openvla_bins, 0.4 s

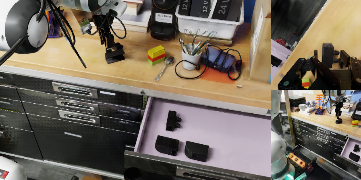R -115 -169 1245, 1 69 72, -40 -66 64, 54. Camera 1197, 0 -70 -71

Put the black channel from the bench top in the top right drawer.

128 128 128 128 128 128 164
